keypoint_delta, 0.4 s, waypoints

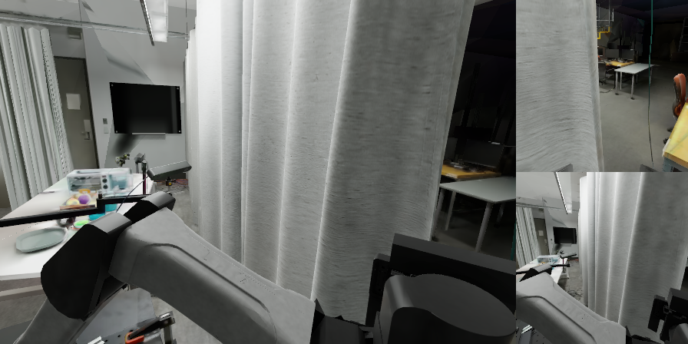R 234 257 288, 54 -1 84, 84 -2 -54, 74. Camera 534, 1 25 97, 100 -3 0

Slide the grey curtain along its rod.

R505519504500499501500507501
